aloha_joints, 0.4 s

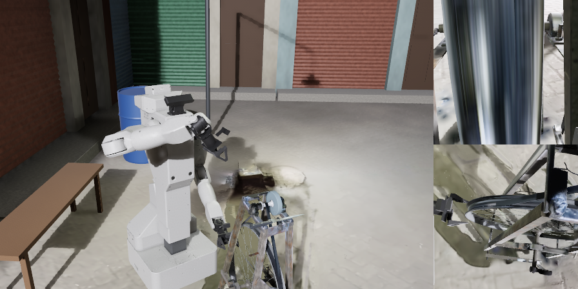R joints -104 -41 82 84 -40 -51 77, 636 -48 1163, 4 56 -83, 100 -7 0, 89. L joints -19 8 -13 -85 3 -19 -1, 485 131 498, 97 -21 -10, -21 -98 0, 83. Torso joints -483. Base. Head 0 41. Camera 2044 -983 1840, -79 51 -34, 54 84 0
[-0.333, 0.142, -0.229, -1.484, 0.060, -0.338, -0.025, 0.92, -1.807, -0.710, 1.425, 1.470, -0.699, -0.886, 1.339, 0.99, -0.483, 0.000, 0.000, 0.000, 0.000, 0.715]

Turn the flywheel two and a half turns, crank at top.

[-0.207, 0.096, -0.241, -1.112, 0.054, -0.783, -0.014, 0.93, -1.807, -0.710, 1.425, 1.470, -0.699, -0.886, 1.339, 1.00, -0.483, 0.000, 0.000, 0.000, 0.000, 0.714]
